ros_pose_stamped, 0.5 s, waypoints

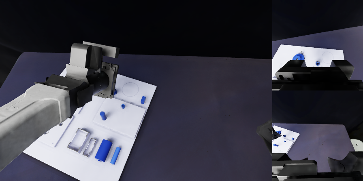R 332 -245 233, 74 2 -68, 2 -100 0, 73. L 520 128 65, 69 -16 -71, -23 -97 0, 26. Camera 225 9 538, 53 5 -85, 5 -100 -3
right_pose: {position: {x: 0.3325, y: -0.2447, z: 0.2331}, orientation: {x: -0.915, y: -0.011, z: -0.402, w: 0.004}}
right_gripper: {position: 0.0733}
left_pose: {position: {x: 0.5203, y: 0.1283, z: 0.0654}, orientation: {x: 0.917, y: -0.108, z: 0.380, w: 0.044}}
left_gripper: {position: 0.0260}

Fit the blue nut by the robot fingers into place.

right_pose: {position: {x: 0.3323, y: -0.2448, z: 0.2327}, orientation: {x: -0.916, y: -0.011, z: -0.402, w: 0.004}}
left_pose: {position: {x: 0.5397, y: 0.1242, z: 0.0445}, orientation: {x: 0.920, y: -0.106, z: 0.375, w: 0.043}}
left_gripper: {position: 0.0263}
